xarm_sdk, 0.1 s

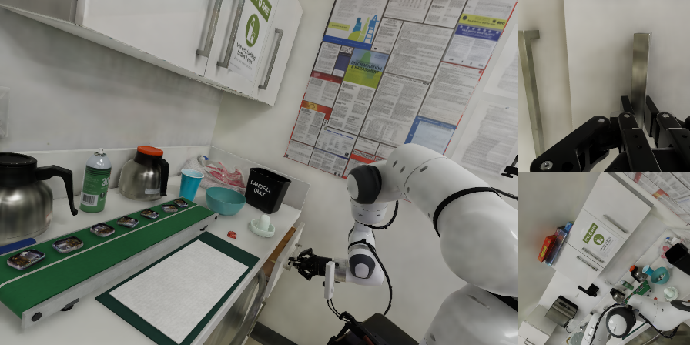R 545 -324 -121, 84 45 -31, 28 13 95, 16. Camera 35 532 432, 69 -69 -23, -63 -72 29
arm.set_servo_cartesian([544.7, -324.2, -120.9, 107.9, -1.1, 118.1])
arm.set_gripper_position(151)

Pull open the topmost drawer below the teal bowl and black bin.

arm.set_servo_cartesian([451.1, -375.5, -127.5, 110.0, -0.2, 117.5])
arm.set_gripper_position(2)
